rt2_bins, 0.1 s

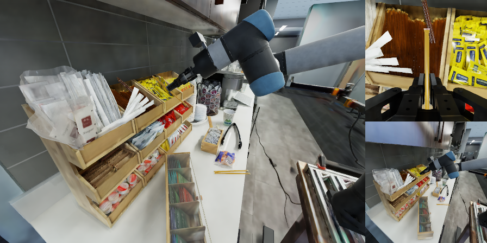R 677 143 390, 79 18 -58, 22 -98 0, 6. Camera 418 536 504, 42 -77 -47, -87 -49 2

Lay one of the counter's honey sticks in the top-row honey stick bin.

0 142 133 130 128 128 132 255
